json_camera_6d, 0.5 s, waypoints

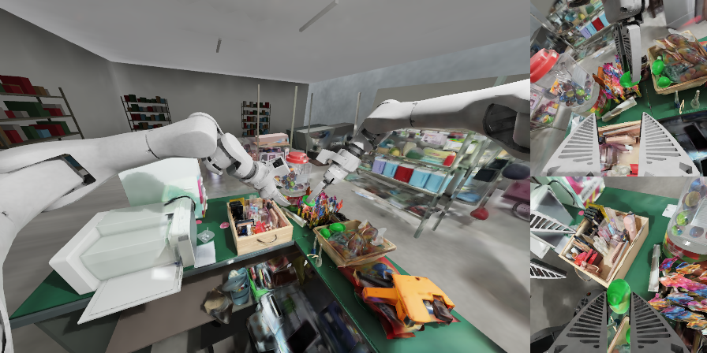R 199 97 642, -50 76 42, 60 -5 80, 37. L 75 76 606, 51 39 77, 29 76 -58, 75. Base. Camera 566, 4 -91 -41
{"right": {"position": [0.199, 0.097, 0.642], "rotation": [-0.629, -0.651, 0.425, 0.597, -0.054, 0.800], "gripper": 0.037}, "left": {"position": [0.075, 0.076, 0.606], "rotation": [0.811, -0.517, -0.272, 0.292, 0.762, -0.578], "gripper": 0.075}, "base": [0.000, 0.000, 0.000]}

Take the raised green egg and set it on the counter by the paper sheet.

{"right": {"position": [0.122, 0.096, 0.648], "rotation": [-0.316, -0.753, 0.577, 0.709, 0.216, 0.672], "gripper": 0.033}, "left": {"position": [0.076, 0.076, 0.605], "rotation": [0.811, -0.518, -0.274, 0.292, 0.763, -0.577], "gripper": 0.075}, "base": [0.000, 0.000, 0.001]}
